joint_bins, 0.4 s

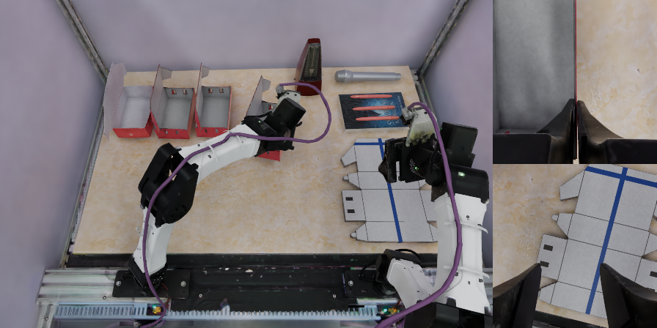R joints -15 51 56 -51 -21 -19, 245 -316 220, 70 19 -68, 23 -97 -4, 59. L joints -48 118 96 -27 -19 -24, 390 -57 118, 65 -24 -72, -29 -96 5, 2. Camera -165 19 969, 49 3 -87, 0 -100 -4

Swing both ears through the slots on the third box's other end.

124 129 134 123 136 132 168 139 169 194 98 120 118 0
